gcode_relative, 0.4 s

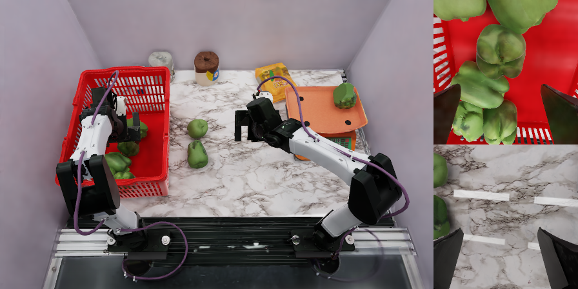R 342 -75 157, 68 19 -71, 14 -98 -13, 97. L 328 383 120, 39 7 -92, 11 -99 -3, 100. Camera -159 45 959, 49 0 -87, 0 -100 0

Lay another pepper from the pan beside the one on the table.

T1 G91 G1 X-35.3 Y103.2 Z-19.6 A1.0 B3.6 C6.5 S96.9
T2 G91 G1 X0.0 Y0.0 Z0.0 A0.0 B0.0 C0.0 S101.1
